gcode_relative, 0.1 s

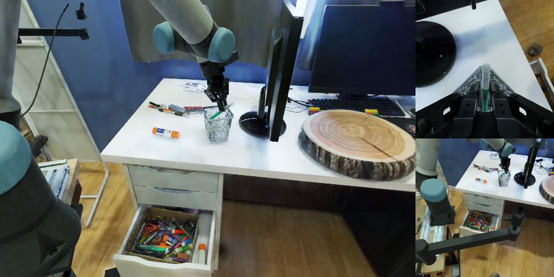R 482 345 142, 24 -27 -93, -73 -68 1, 13. Camera 237 -313 490, 23 79 -57, 96 -27 1

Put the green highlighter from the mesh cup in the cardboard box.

G91 G1 X0.3 Y-0.2 Z6.7 A0.0 B0.0 C0.0 S0.2
